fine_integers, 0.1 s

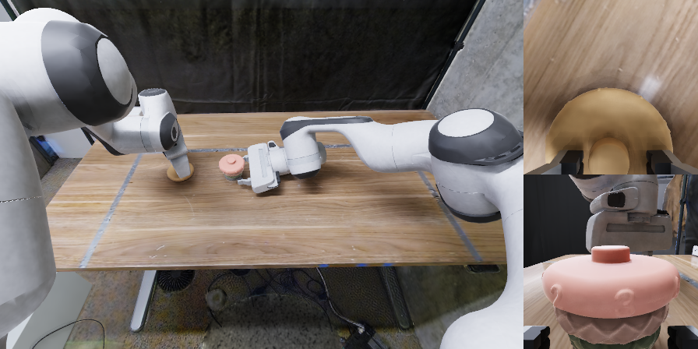R 612 106 34, -9 98 -20, 100 9 -1, 77. L 644 323 30, -1 0 -100, -86 -51 0, 42. Camera 20 37 629, 69 0 -72, -2 -100 -1
61247,10605,3438,-12852,-13965,-10409,7679,64352,32311,2962,27261,-15600,-88,4203

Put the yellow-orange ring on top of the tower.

61619,10617,3355,-12915,-14107,-10493,7770,64772,32325,2433,27251,-15585,-93,4277
